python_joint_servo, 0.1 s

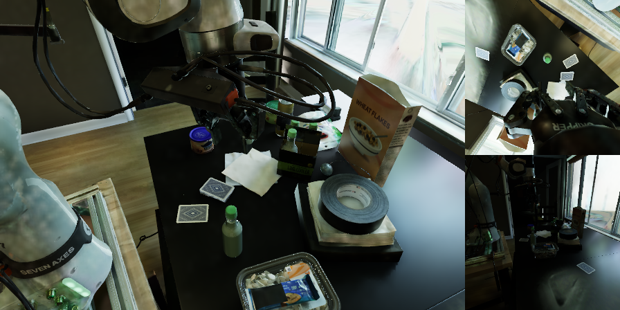R joints 1 -37 -10 -162 -9 131 -29, 350 -56 318, 10 -2 -99, -46 88 -7, 64. Camera 158 -398 628, 37 66 -65, 86 -51 -3
arm.servo_j([0.013, -0.652, -0.181, -2.831, -0.156, 2.291, -0.504])
arm.gripper.move(0.064)

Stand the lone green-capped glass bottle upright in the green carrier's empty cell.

arm.servo_j([0.026, -0.478, -0.290, -2.889, -0.200, 2.458, -0.702])
